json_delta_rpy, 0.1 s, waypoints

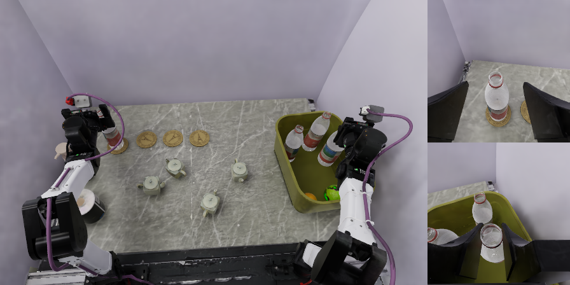R 368 -476 289, 94 -31 -16, -31 -95 0, 28. L 511 382 266, 99 14 -5, 14 -99 0, 84. Camera -124 -5 955, 57 -4 -82, -6 -100 0

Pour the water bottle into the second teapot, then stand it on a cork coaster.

{"right": {"position": {"x": -16.0, "y": 4.1, "z": 35.6}, "rotation": {"roll": 0.3, "pitch": 2.4, "yaw": 2.8}, "grip": 0.27}, "left": {"position": {"x": 0.2, "y": 0.0, "z": -0.5}, "rotation": {"roll": 0.1, "pitch": -0.6, "yaw": -0.5}, "grip": 1.00}}
